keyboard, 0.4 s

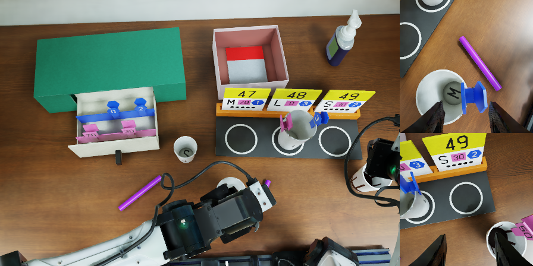R 386 658 217, 12 78 61, 98 1 -20, 37. L 97 729 112, 47 81 35, 50 8 -86, 36. Camera 897, 1 93 36, 100 -1 0

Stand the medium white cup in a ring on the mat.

-
